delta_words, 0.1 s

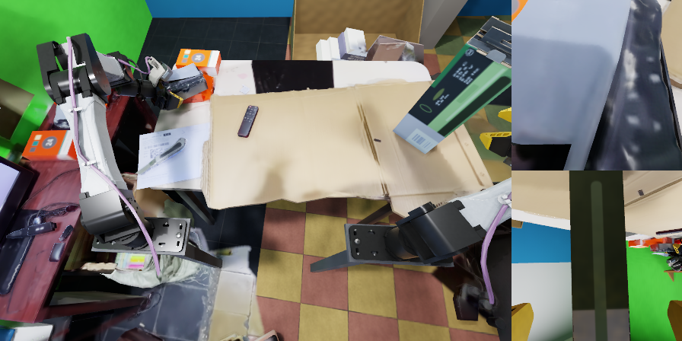R 597 538 364, -59 50 64, -74 -1 -68, 93. L -325 677 636, 66 62 42, 56 -4 -83, 92. Camera 737, -3 91 42, 100 4 0

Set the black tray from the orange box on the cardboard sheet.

R tipaway 0 open 1 L up 13 away 5 tipaway 1 tipleft 1 open 1
